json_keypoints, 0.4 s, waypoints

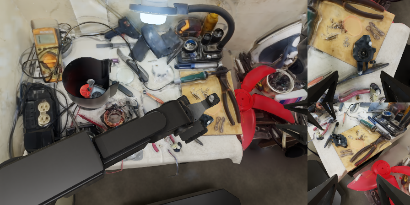R 489 -260 159, 53 56 -64, 73 -69 0, 65. L 551 -18 91, 14 -49 -86, -96 -27 0, 72. Base. Camera 396 176 716, 34 -14 -93, -22 -97 7
{"right": {"points": [426.2, -326.5, 236.1, 458.5, -230.6, 158.9, 520.0, -289.0, 158.7]}, "left": {"points": [534.0, 40.9, 194.1, 506.3, -30.3, 90.8, 594.7, -5.8, 90.9]}, "base": [0.0, 0.0, 0.000]}

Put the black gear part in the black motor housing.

{"right": {"points": [426.3, -326.4, 236.1, 458.3, -230.2, 158.9, 520.5, -289.3, 158.7]}, "left": {"points": [527.5, 28.5, 190.3, 496.1, -42.2, 87.5, 586.6, -22.3, 88.0]}}
